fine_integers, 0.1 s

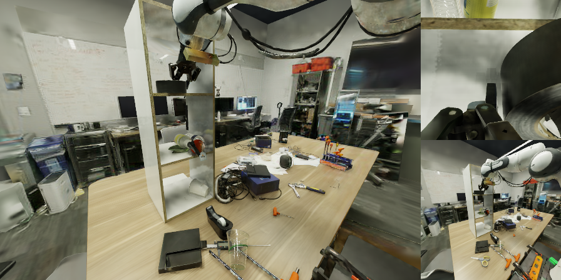R 818 61 643, 54 1 -84, -2 100 0, 40. Camera 162 370 601, 78 -55 -28, -58 -82 -1
81834,6077,64334,-268,25729,30,3958

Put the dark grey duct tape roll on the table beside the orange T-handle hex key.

82456,5955,64443,-163,25493,48,0
